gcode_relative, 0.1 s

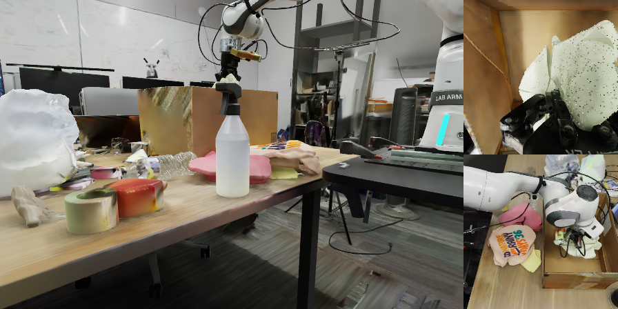R 756 123 243, 7 4 -100, -5 100 4, 12. Camera -143 883 199, 74 -65 -18, -66 -75 0

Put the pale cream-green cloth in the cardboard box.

G91 G1 X0.8 Y0.0 Z-14.3 A0.0 B0.0 C0.0 S0.2
